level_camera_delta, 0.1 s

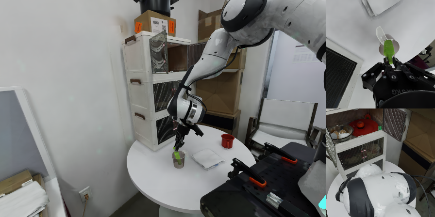R 49 462 643, -36 93 -3, 4 -2 -100, 22. Camera 594, -2 30 96, 100 6 0

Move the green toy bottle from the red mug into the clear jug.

R497510503502501501478
